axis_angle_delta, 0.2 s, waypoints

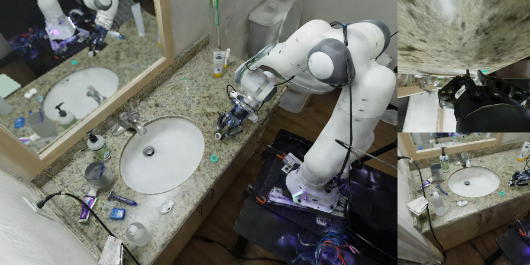R 416 -2 23, 28 79 -55, -94 34 1, 31. Camera 209 555 974, 27 -46 -85, -87 -50 0

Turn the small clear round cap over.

position: 0.1 -0.2 -0.4; rotation: 0.75 -0.66 0.06 1.6; gripper: 0.0
